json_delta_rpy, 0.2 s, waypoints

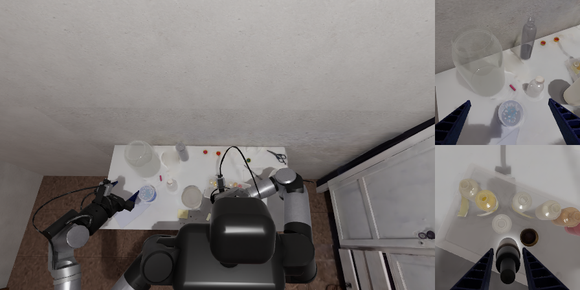R 264 8 40, 41 7 -91, 18 -98 0, 39. L 245 418 291, 75 -31 -58, -38 -93 0, 103. Camera 47 31 1208, 40 1 -92, 1 -100 0

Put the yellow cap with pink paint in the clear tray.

{"right": {"position": {"x": 0.6, "y": 0.1, "z": 23.6}, "rotation": {"roll": 0.0, "pitch": 0.4, "yaw": 0.6}}}
